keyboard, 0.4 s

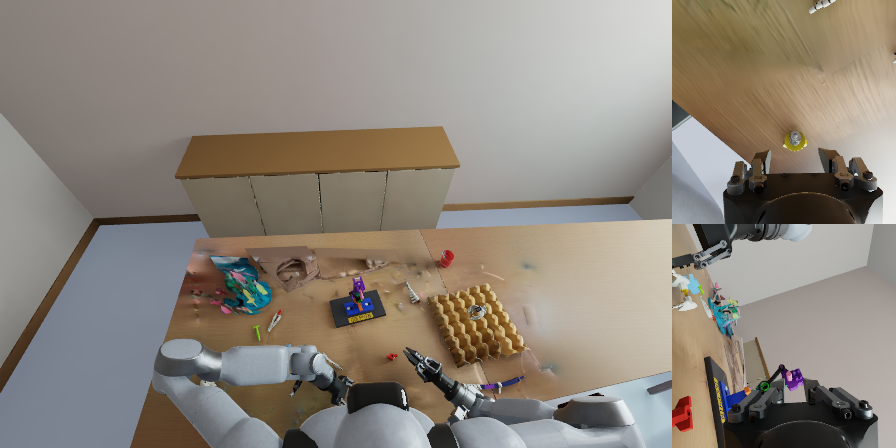R 223 1124 393, -74 -16 65, 30 -95 12, 22. L 42 1241 260, 52 83 -19, 33 1 94, 55. Camera 1290, -2 75 66, 100 2 0

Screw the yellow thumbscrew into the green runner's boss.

R> x1 L> d12 f18 s3 l1
